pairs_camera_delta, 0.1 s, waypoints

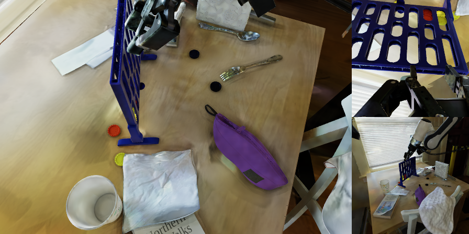R -65 -127 358, -55 41 73, 14 90 -40, 46. Camera 531, 0 -45 -89

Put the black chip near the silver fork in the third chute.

position x=+51 y=-2 z=+30 rotation rx=+4.6 ry=+6.6 rz=-10.9 grip=-1
